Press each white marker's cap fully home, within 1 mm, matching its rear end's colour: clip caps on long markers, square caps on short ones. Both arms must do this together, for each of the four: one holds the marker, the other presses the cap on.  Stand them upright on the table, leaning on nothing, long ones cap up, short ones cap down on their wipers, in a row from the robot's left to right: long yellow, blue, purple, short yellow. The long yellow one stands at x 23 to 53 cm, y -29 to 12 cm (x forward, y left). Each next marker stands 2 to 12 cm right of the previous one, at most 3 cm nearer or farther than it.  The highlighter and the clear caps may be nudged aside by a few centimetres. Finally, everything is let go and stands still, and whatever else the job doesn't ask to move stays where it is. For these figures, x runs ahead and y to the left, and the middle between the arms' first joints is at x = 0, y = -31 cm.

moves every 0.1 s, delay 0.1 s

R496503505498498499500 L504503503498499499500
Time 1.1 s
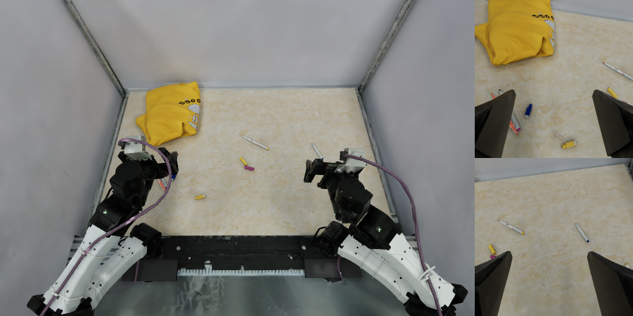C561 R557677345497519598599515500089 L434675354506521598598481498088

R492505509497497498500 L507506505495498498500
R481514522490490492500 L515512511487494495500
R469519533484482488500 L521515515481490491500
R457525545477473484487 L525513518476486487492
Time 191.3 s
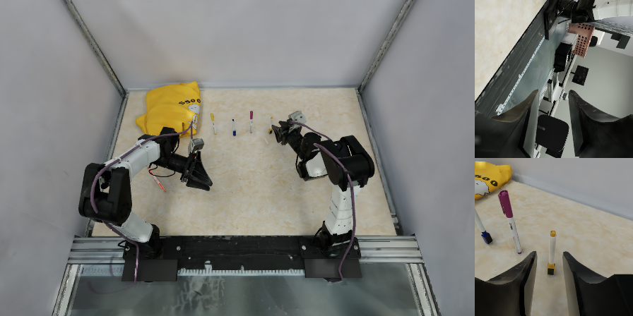C561 R530709406450497586586497550030 L470699336591536480538407502032

R504522495490500498500
R503526497490500498500
R503522498492500499500
R503518498494500499500
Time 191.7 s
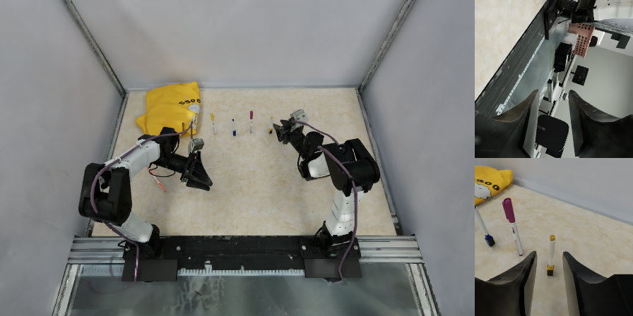C561 R530707404449498586586497550030 L470699336591536480538407502032

R503517498494500499500
R503516499494500499500
R502514499495500499500
R501510500497500500500
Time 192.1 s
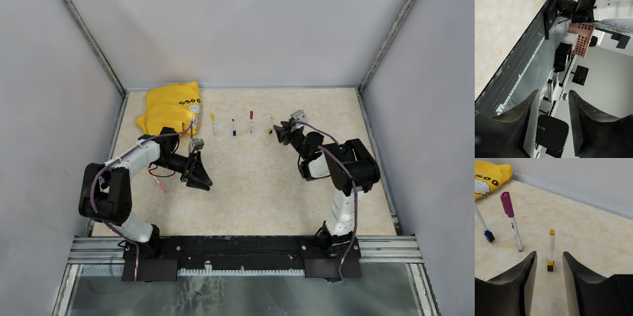C561 R531709404450501586586498550030 L470699336591536480538407502032

R500507500
R500505500
R500503500
hold
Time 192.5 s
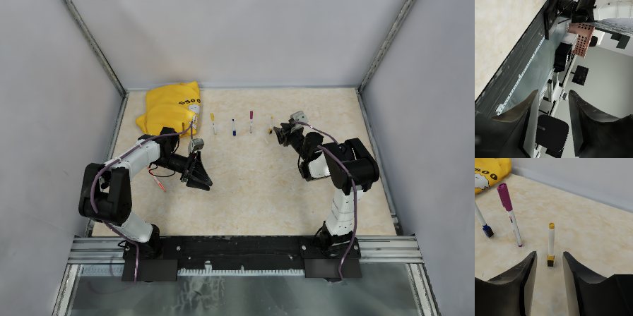C561 R531712404449503586586499551030 L470699336591536480538407502032

hold
R500498500
R500497500
R500497500
R500497501
R500497501
R500498501
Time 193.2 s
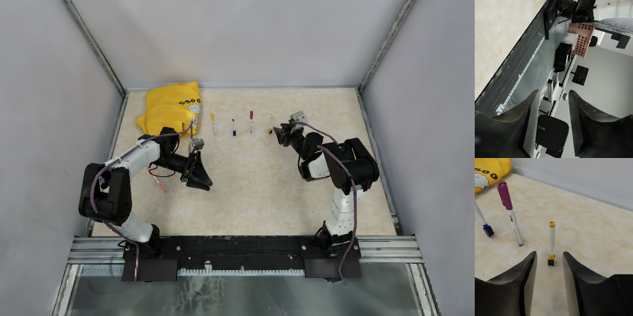C561 R531712404449503586586500551030 L470699336591536480538407502032

hold
hold
hold
hold
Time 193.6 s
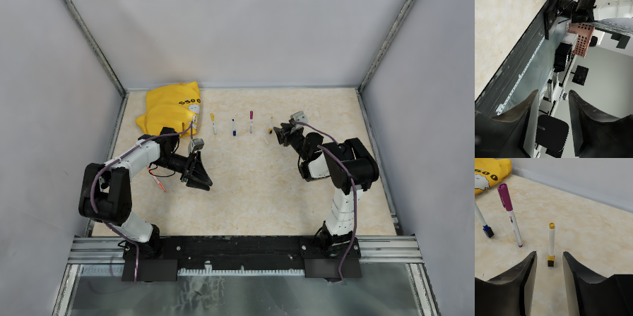C561 R531712404449503586586500551030 L470699336591536480538407502032

hold
hold
hold
hold
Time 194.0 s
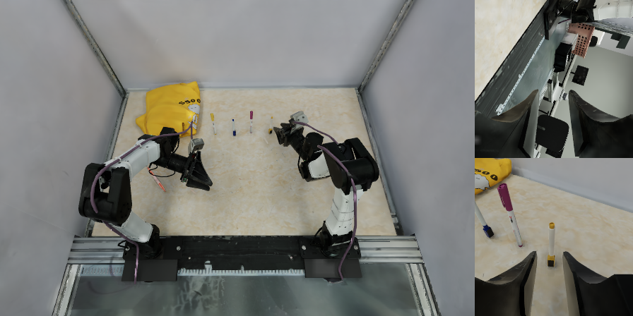C561 R531712404449503586586500551030 L470699336591536480538407502032

hold
hold
hold
hold
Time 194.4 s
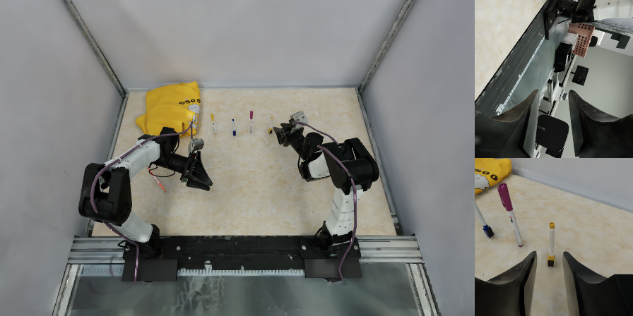C561 R531712404449503586586500551030 L470699336591536480538407502032

hold
hold
hold
hold
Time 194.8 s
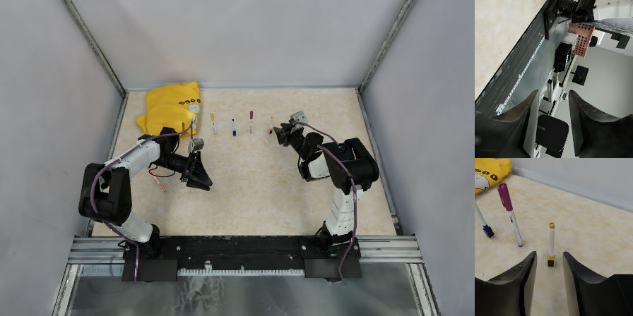C561 R531712404449503586586500551030 L470699336591536480538407502032

done
